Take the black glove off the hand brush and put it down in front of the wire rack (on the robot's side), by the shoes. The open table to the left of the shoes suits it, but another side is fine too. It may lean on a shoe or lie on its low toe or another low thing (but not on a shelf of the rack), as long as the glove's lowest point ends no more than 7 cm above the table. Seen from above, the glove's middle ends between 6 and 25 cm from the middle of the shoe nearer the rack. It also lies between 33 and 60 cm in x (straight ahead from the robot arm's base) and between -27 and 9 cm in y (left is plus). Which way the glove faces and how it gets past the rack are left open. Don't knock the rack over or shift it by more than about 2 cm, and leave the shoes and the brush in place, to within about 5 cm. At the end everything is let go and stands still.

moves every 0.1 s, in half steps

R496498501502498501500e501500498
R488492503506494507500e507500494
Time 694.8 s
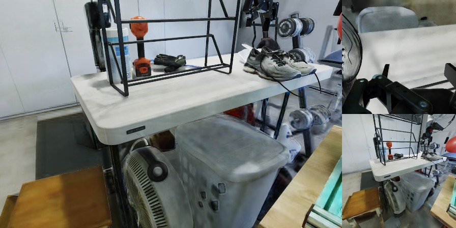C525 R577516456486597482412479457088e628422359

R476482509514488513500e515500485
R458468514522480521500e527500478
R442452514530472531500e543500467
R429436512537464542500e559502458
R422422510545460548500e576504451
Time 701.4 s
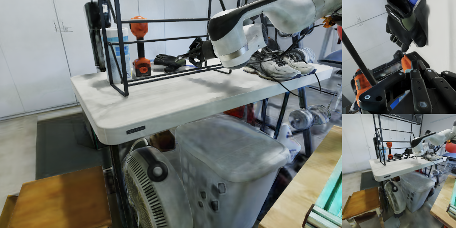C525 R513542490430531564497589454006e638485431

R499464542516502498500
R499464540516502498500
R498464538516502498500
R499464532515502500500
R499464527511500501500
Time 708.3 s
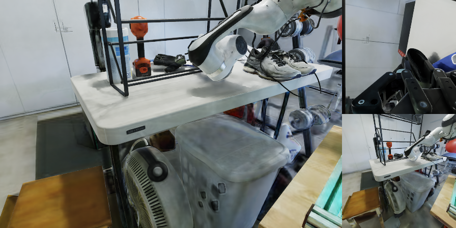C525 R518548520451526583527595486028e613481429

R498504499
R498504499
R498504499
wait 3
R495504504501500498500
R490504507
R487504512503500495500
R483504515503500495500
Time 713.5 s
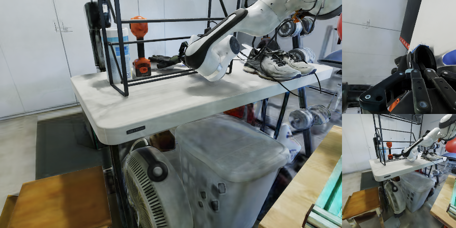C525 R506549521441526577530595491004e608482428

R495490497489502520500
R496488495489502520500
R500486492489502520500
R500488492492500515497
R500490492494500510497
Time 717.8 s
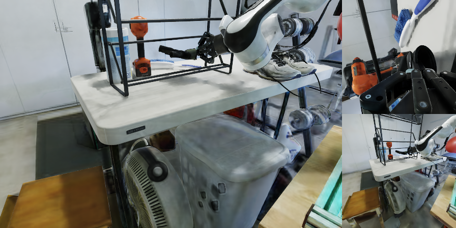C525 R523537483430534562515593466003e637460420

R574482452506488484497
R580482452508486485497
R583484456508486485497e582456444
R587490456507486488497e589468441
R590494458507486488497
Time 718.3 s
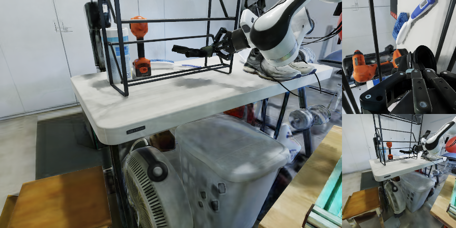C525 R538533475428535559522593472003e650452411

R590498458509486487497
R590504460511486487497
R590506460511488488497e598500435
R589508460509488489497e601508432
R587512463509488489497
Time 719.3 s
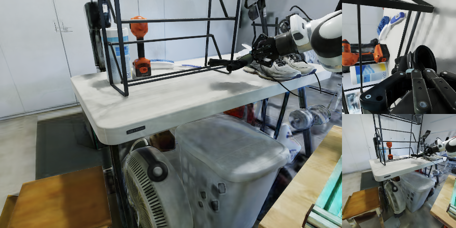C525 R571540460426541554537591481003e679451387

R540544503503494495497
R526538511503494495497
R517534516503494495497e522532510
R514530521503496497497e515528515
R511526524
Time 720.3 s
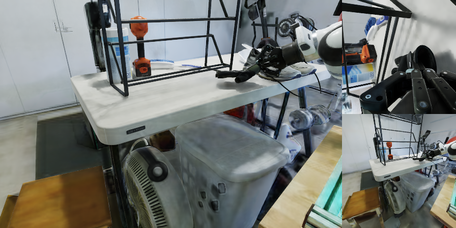C525 R578549460428546552542589481003e683455386

R501516527e504520522
R498512523
R496506524
R496504524
R498502523
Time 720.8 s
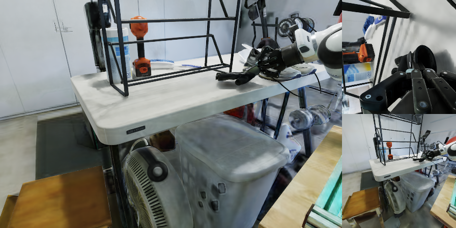C525 R578551460428546551544588482003e683455388

R500502521
R498500515
R498500509
hold
hold
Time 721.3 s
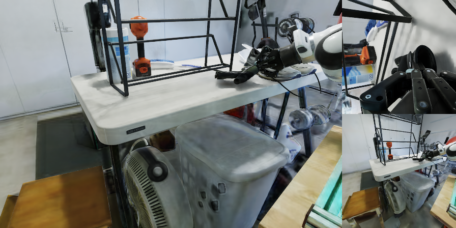C525 R578551463427544552542589483003e683457389

R501502496
R501502496
R501502496
R501502496
R501502496
R501502496
R501502498
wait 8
R501506498
R501510498
R502510499499502498523
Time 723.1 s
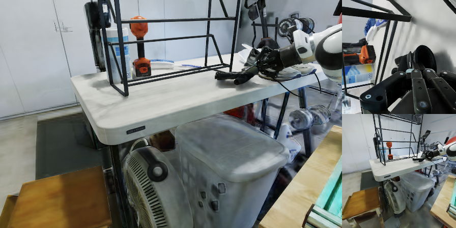C525 R578551463427545551543589483004e684458389

R502508499498502499523
R500506500498502501521
R499506502498502501512
R499504502
R499504502
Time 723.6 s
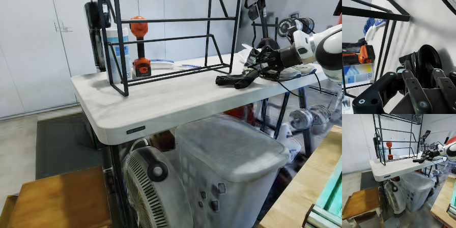C525 R578552462427545551543589483026e683457389

R499504502
R499504502
hold
hold
R501496504
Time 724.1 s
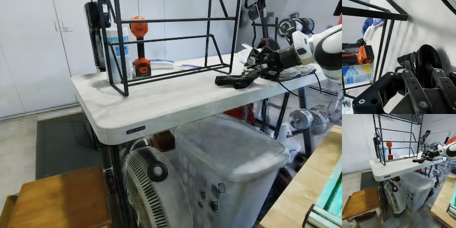C525 R578553462427546551543588482026e683458390

R503496503
R516496499
R528494496
R541490492
R548488486499498498500
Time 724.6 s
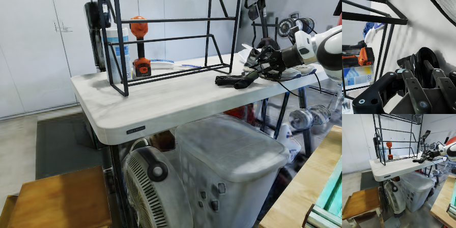C525 R581552463428545553543588483026e685457387

R547482482497496497500e537490417
R538470481493494496500e541494403
R527450484491490492514
R523432492490488488514
R518414503490490486540
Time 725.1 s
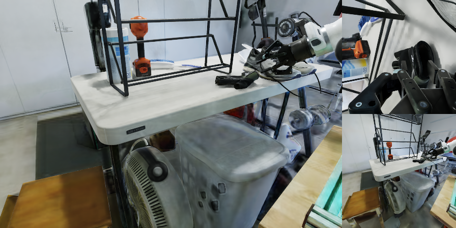C525 R586548458428553545551584481039e692458369

R516394514493492490540e601652328
R508378521496492495540
R496378516495490495540
R492412509497490497531
R498444507499494498522
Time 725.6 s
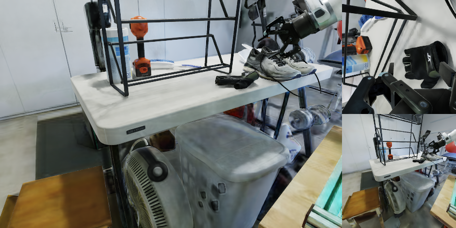C525 R585531460430560539557580480079e703473350

R506472507500496500513
R512488505
R512490507
R512490507
R512490507
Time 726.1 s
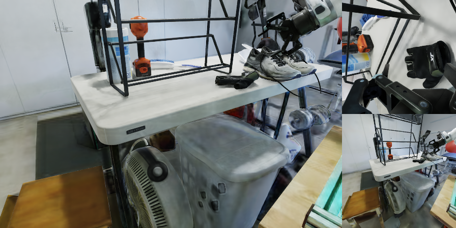C525 R586530460429560537557580481088e704475350

R509492504
R506496500
R504498499
hold
hold
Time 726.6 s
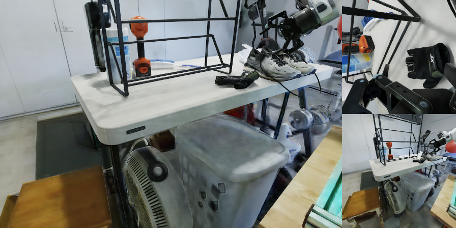C525 R587528461429560538557580481088e705478349

R499504496
R499504496
R499504496
R499504496
R499504496
R499504498
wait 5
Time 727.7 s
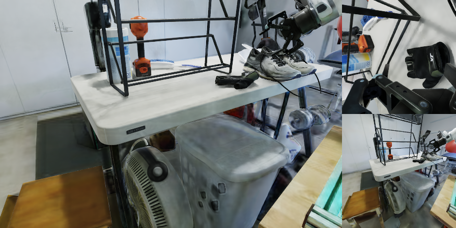C525 R587529460429560537558580481088e704478349

hold
hold
hold
hold
hold
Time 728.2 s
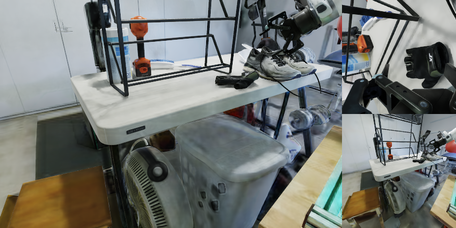C525 R587529460430560537558579481088e704477349

hold
hold
hold
hold
hold
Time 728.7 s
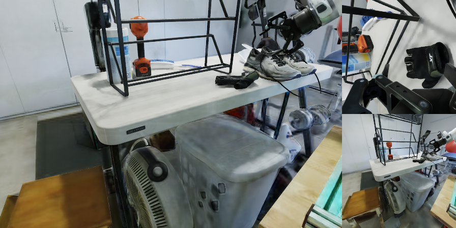C525 R587529460430560537558579481088e704477349

done
